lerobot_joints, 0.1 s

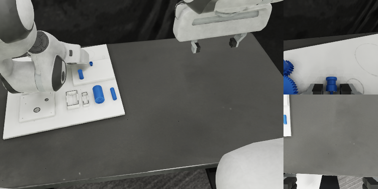R joints 0 -38 1 -158 0 120 45, 334 -242 320, 1 -2 -100, 2 -100 2, 78. L joints -3 53 -3 -108 5 199 46, 695 170 21, 61 -10 -79, -16 -99 0, 20. Camera -122 5 700, 66 -11 -75, -17 -99 0
{"right_j1.pos": 0.4, "right_j2.pos": -38.3, "right_j3.pos": 1.0, "right_j4.pos": -157.9, "right_j5.pos": -0.4, "right_j6.pos": 120.3, "right_j7.pos": 45.3, "right_grip.pos": 100, "left_j1.pos": -3.3, "left_j2.pos": 53.2, "left_j3.pos": -2.5, "left_j4.pos": -108.3, "left_j5.pos": 4.5, "left_j6.pos": 199.5, "left_j7.pos": 45.7, "left_grip.pos": 25}

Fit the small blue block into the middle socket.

{"right_j1.pos": 0.4, "right_j2.pos": -38.3, "right_j3.pos": 1.0, "right_j4.pos": -157.9, "right_j5.pos": -0.4, "right_j6.pos": 120.3, "right_j7.pos": 45.3, "right_grip.pos": 100, "left_j1.pos": -3.4, "left_j2.pos": 53.5, "left_j3.pos": -2.5, "left_j4.pos": -107.3, "left_j5.pos": 4.5, "left_j6.pos": 199.0, "left_j7.pos": 45.6, "left_grip.pos": 28}
